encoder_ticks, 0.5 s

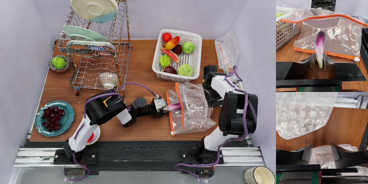R joints -5 93 56 -47 34 79, 280 -397 56, 4 -56 -83, -100 -7 0, 65. L joints -56 129 49 71 20 7, 245 -154 30, 24 -96 -14, -97 -24 -6, 26. Camera -171 13 954, 49 -1 -87, 0 -100 1
1988,3107,2690,1514,2432,2947,65,1413,3514,2607,2860,2274,2125,26

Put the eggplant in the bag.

2002,3101,2697,1491,2407,2968,65,1413,3514,2607,2860,2274,2125,0
